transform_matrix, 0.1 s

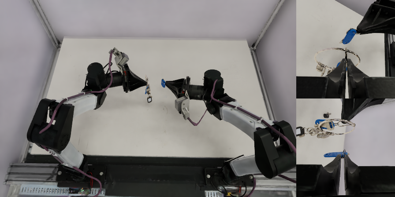R 323 -47 212, 21 96 -20, 36 11 93, 2. L 338 54 208, 27 -96 -6, -88 -27 39, 2. Camera -171 21 956, 50 1 -87, 2 -100 0
right matrix: -0.910 0.358 0.209 0.323 0.264 0.111 0.958 -0.047 0.320 0.927 -0.195 0.212; gripper: 0.002
left matrix: 0.391 -0.879 0.273 0.338 0.057 -0.272 -0.960 0.054 0.919 0.391 -0.056 0.208; gripper: 0.002

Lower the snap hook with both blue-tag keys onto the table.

right matrix: -0.910 0.346 0.229 0.329 0.277 0.096 0.956 -0.035 0.309 0.933 -0.183 0.217; gripper: 0.000
left matrix: 0.352 -0.898 0.266 0.334 0.081 -0.254 -0.964 0.053 0.933 0.361 -0.016 0.213; gripper: 0.000
